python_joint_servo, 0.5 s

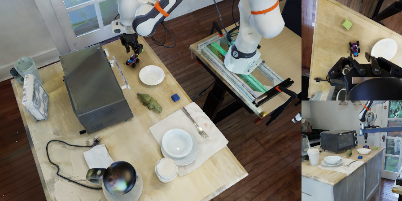R joints -14 23 -19 -117 12 139 -58, 503 -316 93, 1 2 -100, -31 95 1, 55. Camera 898 475 1015, -29 -45 -85, -84 54 1
arm.servo_j([-0.250, 0.408, -0.324, -2.042, 0.217, 2.423, -1.019])
arm.gripper.move(0.055)

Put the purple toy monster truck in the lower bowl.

arm.servo_j([-0.234, 0.431, -0.340, -2.024, 0.202, 2.430, -1.012])
